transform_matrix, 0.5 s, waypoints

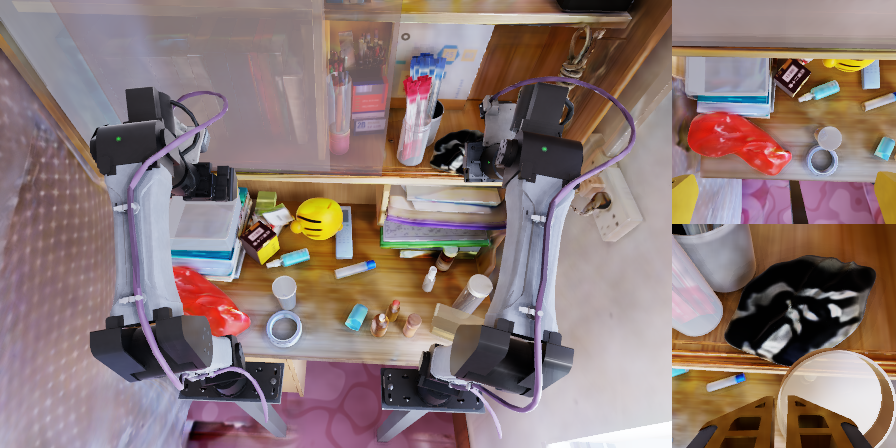R 330 -253 526, 70 4 -71, 6 -100 0, 3. L 270 258 486, 47 1 -88, 3 -100 1, 93. Camera -171 -8 1026, 57 2 -82, 4 -100 1
right matrix: 0.710 0.061 0.701 0.330 0.041 -0.998 0.045 -0.253 0.703 -0.003 -0.712 0.526; gripper: 0.003
left matrix: 0.883 0.034 0.468 0.270 0.033 -0.999 0.010 0.258 0.468 0.006 -0.883 0.486; gripper: 0.093

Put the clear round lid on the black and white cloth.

right matrix: 0.738 0.142 0.660 0.442 0.105 -0.990 0.095 -0.244 0.666 -0.001 -0.746 0.517; gripper: 0.000
left matrix: 0.883 0.034 0.469 0.270 0.033 -0.999 0.010 0.258 0.469 0.007 -0.883 0.486
